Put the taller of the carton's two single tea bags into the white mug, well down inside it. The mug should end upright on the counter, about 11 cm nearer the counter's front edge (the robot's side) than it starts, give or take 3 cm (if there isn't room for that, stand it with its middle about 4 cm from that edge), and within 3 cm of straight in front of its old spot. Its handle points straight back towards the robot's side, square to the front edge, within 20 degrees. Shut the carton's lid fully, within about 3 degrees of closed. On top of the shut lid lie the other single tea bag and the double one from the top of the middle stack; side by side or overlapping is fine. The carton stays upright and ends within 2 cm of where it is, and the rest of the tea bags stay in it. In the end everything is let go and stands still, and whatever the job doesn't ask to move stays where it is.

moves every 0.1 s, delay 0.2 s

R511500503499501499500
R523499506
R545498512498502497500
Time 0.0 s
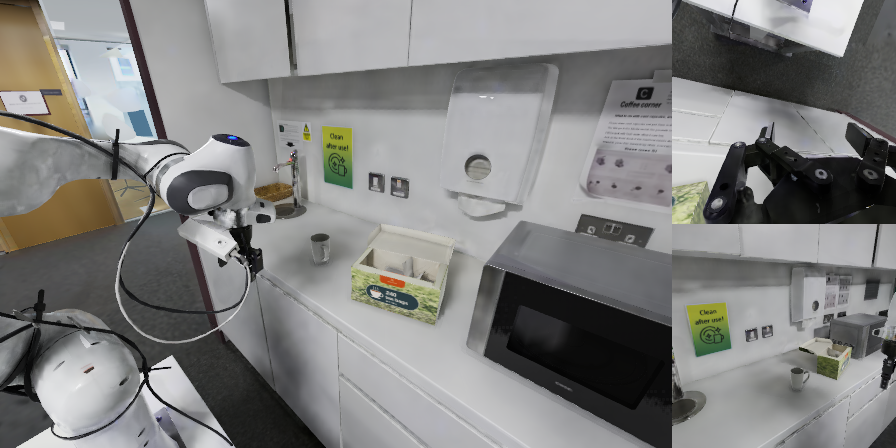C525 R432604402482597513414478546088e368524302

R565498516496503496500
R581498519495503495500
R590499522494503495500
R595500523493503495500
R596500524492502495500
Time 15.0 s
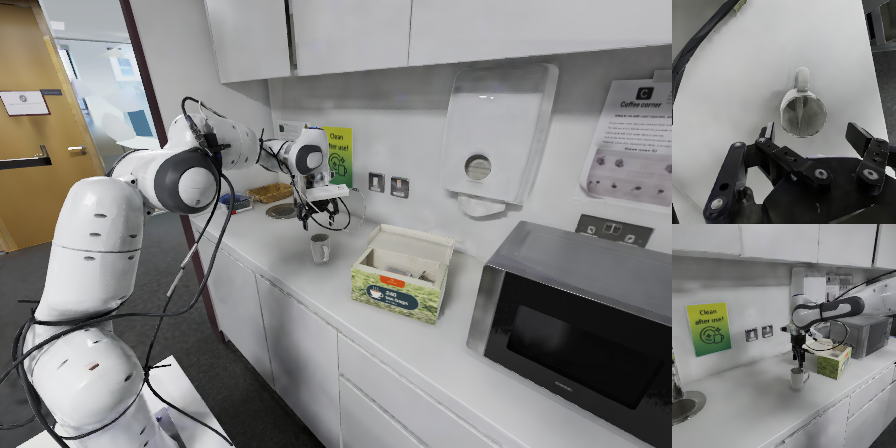C525 R479613483500600500407500464088e417534381

R501502501
hold
hold
hold
hold
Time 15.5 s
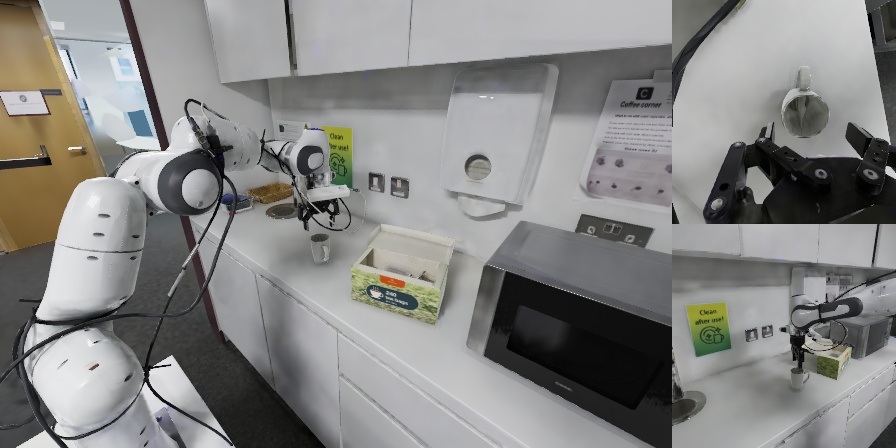C525 R480614483500600500407500463088e418535382

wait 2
R500510499
R500521499
R500530499
R501535500
R501535500
R501531500
R500521499
R500511499
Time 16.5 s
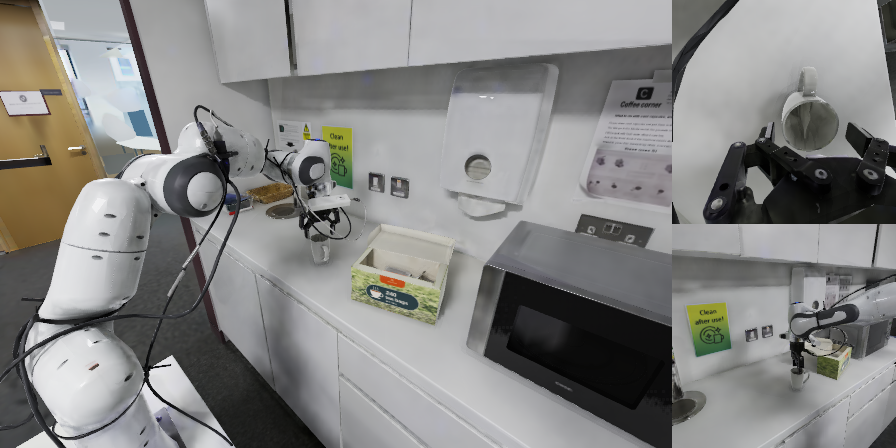C525 R480625483499600499407498463088e419537383

R500505499502500499460
R500502499502500499460
R500502499502500499460
R499502499502500499460
R499502498501500499460
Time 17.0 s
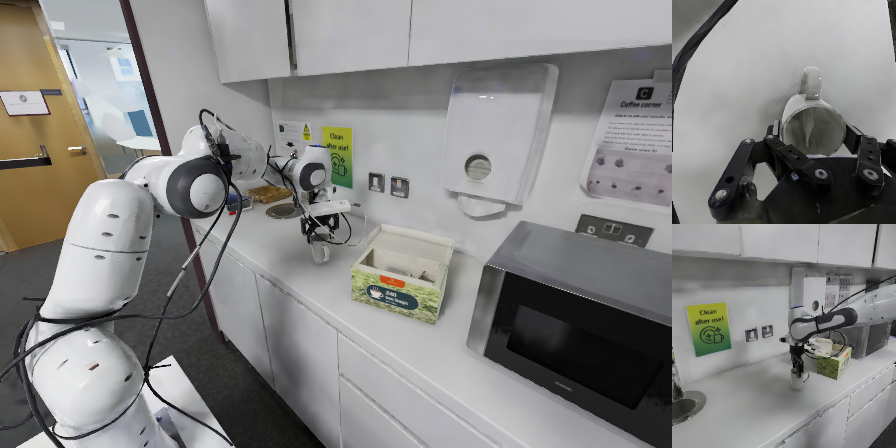C525 R480627484499600499407499463071e419537384

R498502497501500499460
R498502497500500500460
R498502497
R499502498
R499502498
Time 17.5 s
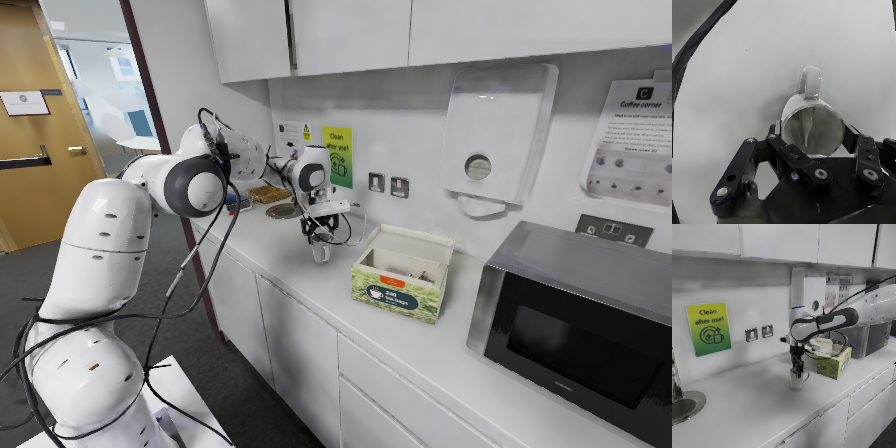C525 R480627484500600500407500463071e419537383

R499502498
R499502498
R499502498
R499502498
R499501498
R499501498
R499501498
R499501498
R499501498
R499501498
R499501498
R499501498
R499501498
R499501499
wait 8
R499491498
R498481497
R494479493500509500490
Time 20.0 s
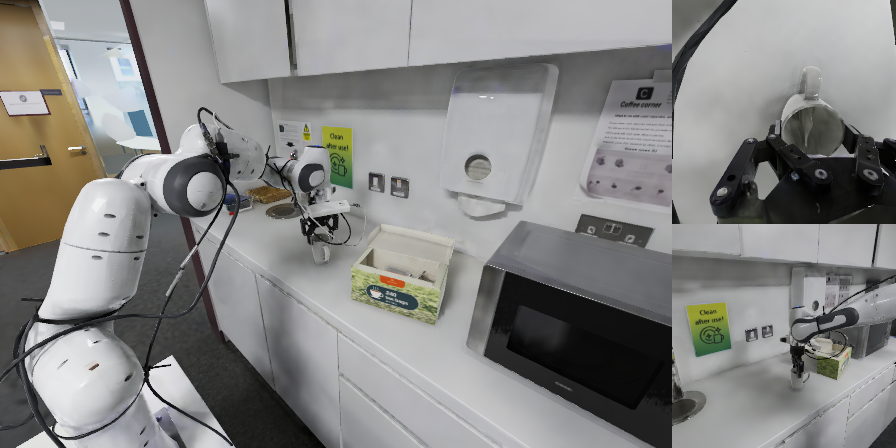C525 R480627483500600500407500463071e419536383

R492477492501518499490
R486477487503532498490
R479477482503542497490
R474477479504548497490
R472478478505550496490
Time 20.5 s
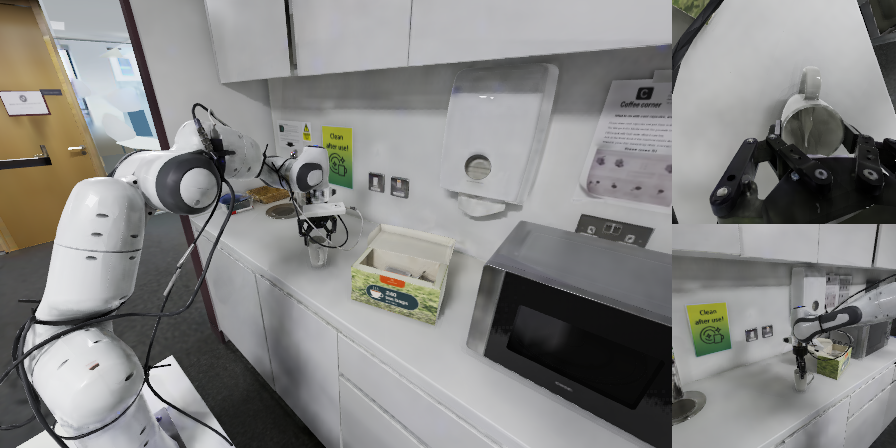C525 R476627476497600495401497486071e416533379

R471479477505551496490
R472481476505552496490
R475482480506548496490
R478483484506545496490
R485488492507533496490
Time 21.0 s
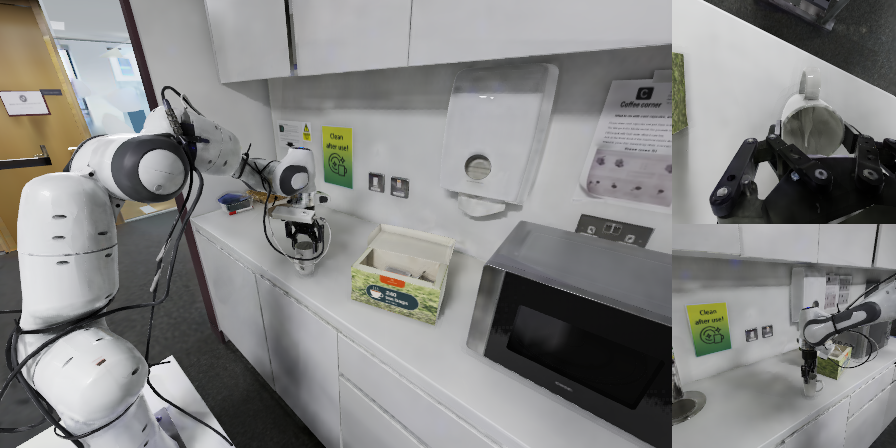C525 R466626465497600494409500541071e409525371

R491494499507522497490
R497497507506512497490
R501499510506507497490
R502499512505505498490
R502499512504504498490
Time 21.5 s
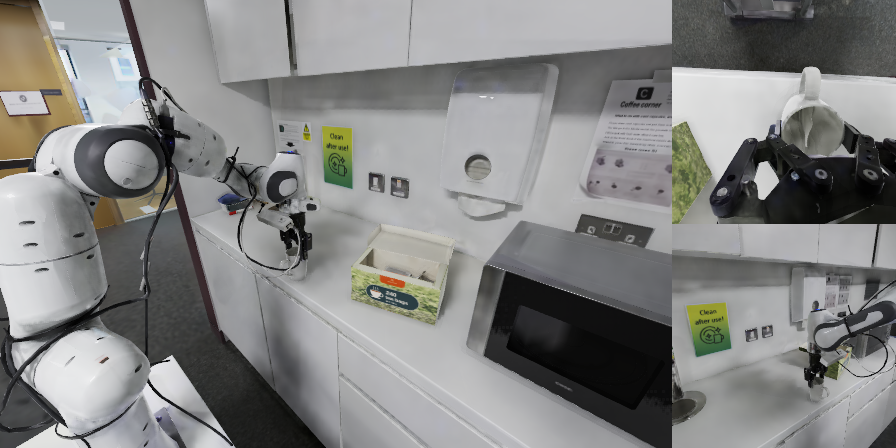C525 R461627459498600496426501567071e404521364

R502498512504504498490
R502498513503504498490
R502498513503503498517
R503498513503503498517
R503498513503502499517
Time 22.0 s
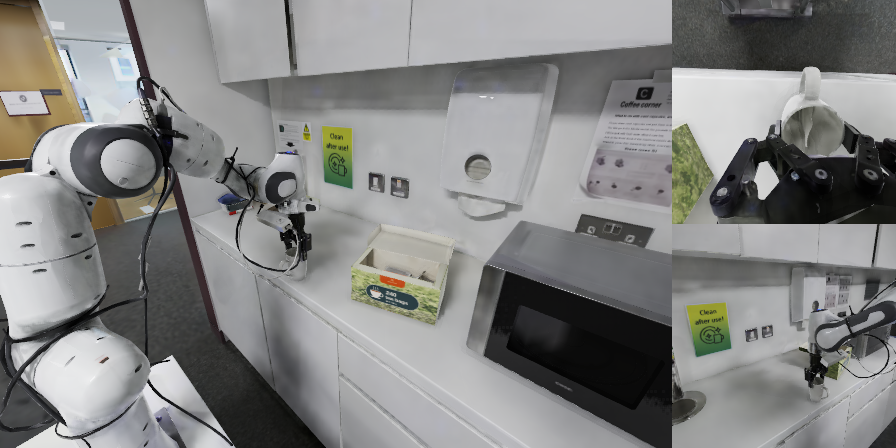C525 R461627459499600497427501568071e404520363

R503497513503502498511
R504494512503502499500
R504493509
R503493506
R503495504
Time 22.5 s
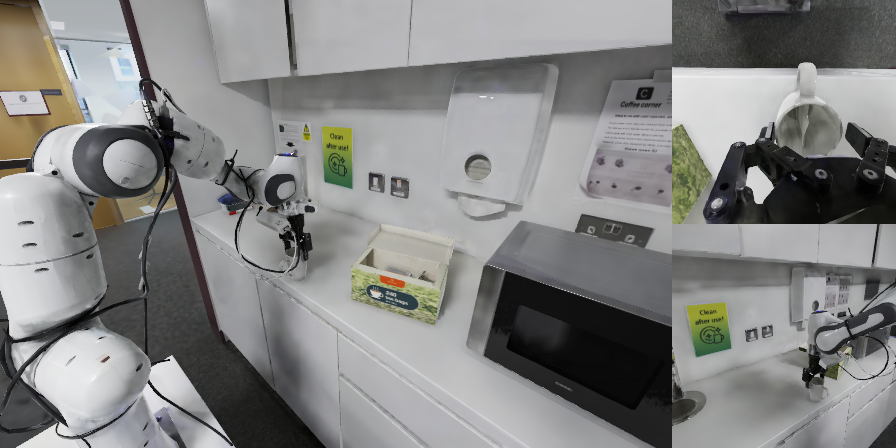C525 R460628461500600499429501570088e404521364

R502497503
hold
hold
hold
hold
